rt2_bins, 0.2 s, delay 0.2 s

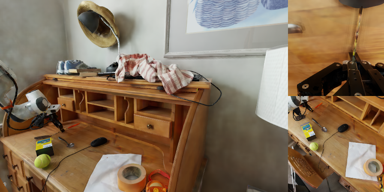R 638 422 16, 43 -3 -90, 3 100 -1, 4. Camera 246 -671 478, 77 61 -20, 63 -78 0

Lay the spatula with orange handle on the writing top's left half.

0 128 128 128 128 129 128 152
